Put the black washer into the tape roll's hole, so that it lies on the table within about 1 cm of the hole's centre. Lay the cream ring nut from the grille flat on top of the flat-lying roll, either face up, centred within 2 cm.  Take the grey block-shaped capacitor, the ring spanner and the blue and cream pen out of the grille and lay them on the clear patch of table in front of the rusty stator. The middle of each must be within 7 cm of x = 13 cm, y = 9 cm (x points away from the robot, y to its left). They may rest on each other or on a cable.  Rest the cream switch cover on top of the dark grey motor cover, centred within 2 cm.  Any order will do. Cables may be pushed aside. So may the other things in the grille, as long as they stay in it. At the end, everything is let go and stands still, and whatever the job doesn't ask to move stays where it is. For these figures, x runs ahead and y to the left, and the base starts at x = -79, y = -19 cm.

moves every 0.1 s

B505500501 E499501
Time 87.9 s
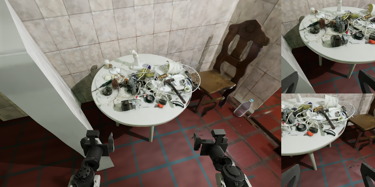C549 R576658325499540592600499502089e572642167 L454656323501538593600500499089e459642164 E500549

B510500500
B515499500
B518499500
B519499500
B520499499
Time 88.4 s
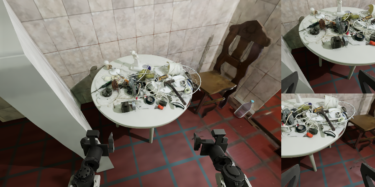C549 R577659326498540592600499503089e574643168 L455657324500538593600500500089e461643165 E500549

B520499499
B520499500
B520499500
B520498500
B519498499
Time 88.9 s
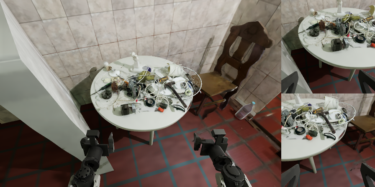C549 R578661327497540592600499504089e577645169 L456658323499538593600500501089e465644165 E500549

B519498499
B519498500
B520498499
B520498499
B520498500
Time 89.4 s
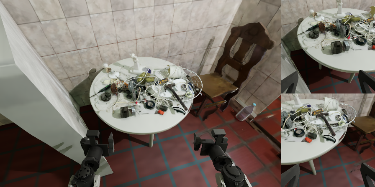C549 R576659326498540592600499502089e572643167 L454657324500538593600500500089e460643165 E500549

B520498500
B520498499
B520498499
B520498499
B520498499
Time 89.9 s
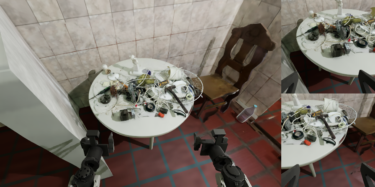C549 R576657323498540592600499503089e573642165 L454655321500538593600500500089e461641162 E500549

B519498499
B519498500
B519498500
B520497499
B520497499
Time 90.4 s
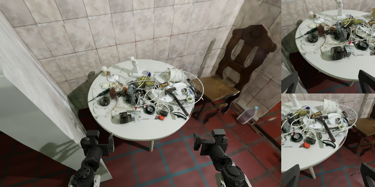C549 R576659325499540592600499501089e570643166 L453657324501538593600500498089e457643165 E500549

B520497499
B520498499
B520498500
B520498500
B520498499
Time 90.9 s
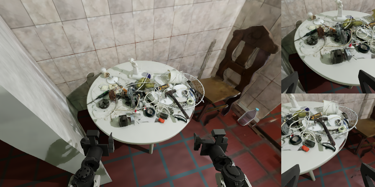C549 R578657323499540592600499502089e574641164 L456655321501538593600500499089e461641162 E500549

B520498499
B520498500
B520498500
B520498499
B520498499
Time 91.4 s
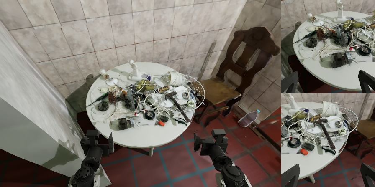C549 R578657324499540592600499501089e572641166 L456655324501538593600500498089e460641165 E500549

B519498499
B519498500
B519498499
B520498499
B520498500
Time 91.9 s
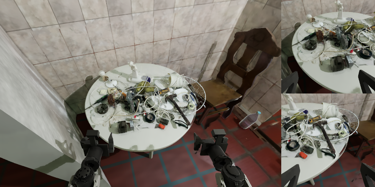C549 R576657323498540592600499502089e572641165 L454655321500538593600500500089e460641162 E500549

B520498500
B520498499
B520498499
B520498499
B520497499
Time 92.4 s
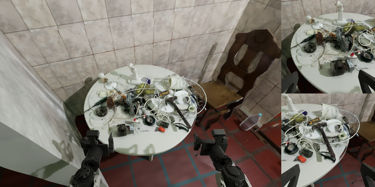C548 R578657325499540592600499502089e573641167 L455654324501538593600500499089e460640165 E500549

B520497500
B519497500
B519498499
B519498499
B520498499
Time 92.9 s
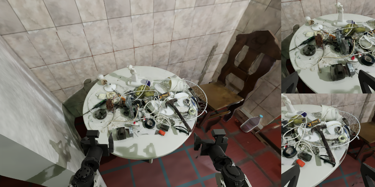C550 R578658326498540592600499502089e574643168 L456656324500538593600500500089e461642165 E500549

B520498499
B520498500
B520498500
B520498499
B520498499
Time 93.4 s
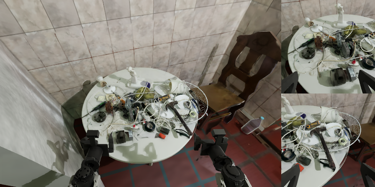C549 R576657325498540592600499502089e572641166 L454655323500538593600500500089e460641164 E500549

B520498499
B520498500
B520498500
B520498499
B519498499
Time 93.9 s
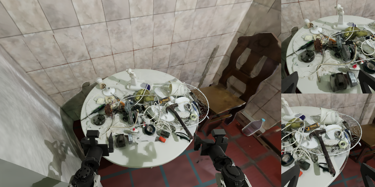C549 R579659323499540592600499501089e573643165 L456657323501538593600500499089e460643164 E500549

B519498500
B519498500
B520498499
B520498499
B520498499
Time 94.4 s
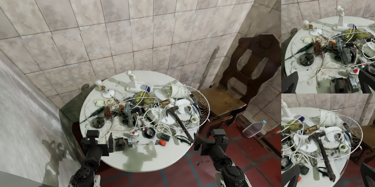C549 R579660322499540592600499502089e575644163 L457658320501538593600500499089e463644161 E500549

B520498499
B520497499
B520497500
B520497500
B520498499
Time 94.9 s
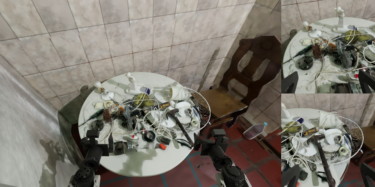C549 R577659322500540592600499500089e570643164 L454657322502538593600500498089e458643163 E500549

B520498499
B520498499
B520498500
B519498500
B519498499
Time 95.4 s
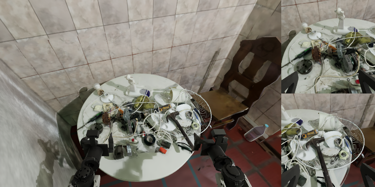C549 R576658325499540592600499501089e571642167 L453656324501538593600500499089e458642165 E500549

B519498499
B520498499
B520498500
B520498500
B520498499
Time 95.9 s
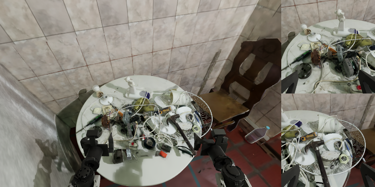C549 R578661327499540592600499501089e572645168 L455659326501538593600500499089e460645167 E500549

B520498499
B520498499
B520498500
B520498500
B520498499
